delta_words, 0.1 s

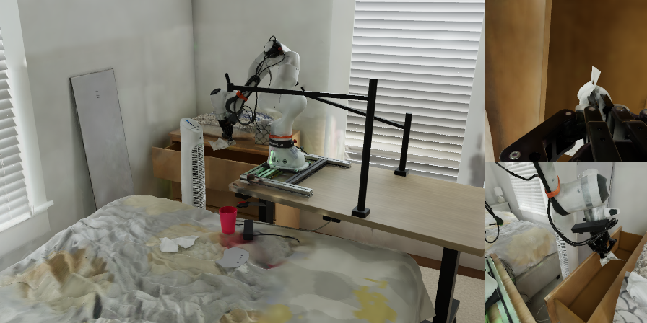R -75 860 2837, 25 94 22, -34 30 -89, 10. Camera 1073, 0 33 94, 100 0 0

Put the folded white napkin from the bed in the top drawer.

R left 25 down 72 away 23 tipaway 2 cw 2 tipleft 1 close 9
